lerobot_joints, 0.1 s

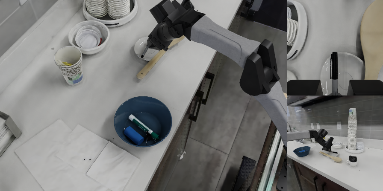R joints -14 141 137 -48 15 75, 601 -151 55, 52 -39 -76, -83 -5 -55, 7. Camera 254 554 895, 26 -49 -83, -89 -47 0
{"j1.pos": -14.0, "j2.pos": 140.7, "j3.pos": 137.3, "j4.pos": -47.9, "j5.pos": 14.7, "j6.pos": 74.9, "grip.pos": 10}

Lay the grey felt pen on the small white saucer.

{"j1.pos": -14.6, "j2.pos": 142.2, "j3.pos": 138.0, "j4.pos": -46.4, "j5.pos": 14.5, "j6.pos": 73.4, "grip.pos": 0}
